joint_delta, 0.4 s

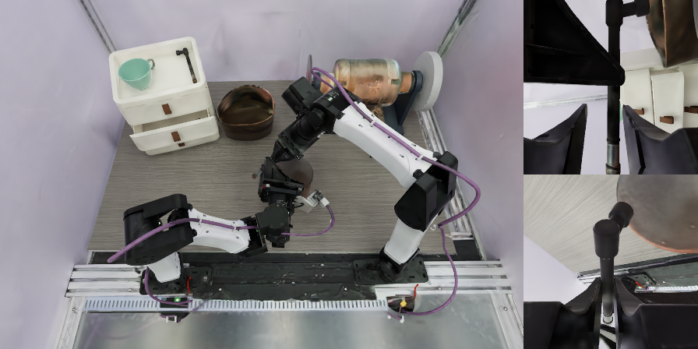R joints 39 100 100 -68 -10 87, 270 -3 215, 18 36 -91, -68 -62 -39, 11. L joints -77 96 39 61 -70 106, 240 22 222, 99 -12 2, 5 21 -98, 32. Camera -175 30 909, 49 2 -87, -4 -100 -4

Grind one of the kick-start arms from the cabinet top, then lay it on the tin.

R495553588487515461489 L430514506518427509501
